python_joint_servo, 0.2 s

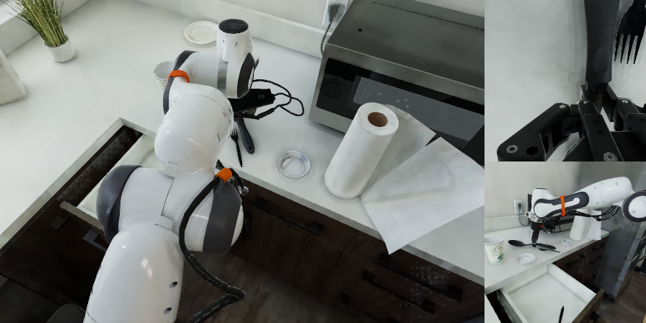R joints 16 55 7 -56 -7 119 -27, 766 279 24, 12 5 -99, -75 66 -6, 18. Camera 149 -121 799, 50 31 -81, 53 -85 0
arm.servo_j([0.279, 0.967, 0.123, -0.970, -0.114, 2.071, -0.474])
arm.gripper.move(0.018)

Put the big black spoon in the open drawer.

arm.servo_j([0.280, 0.952, 0.121, -1.004, -0.119, 2.089, -0.462])
arm.gripper.move(0.000)
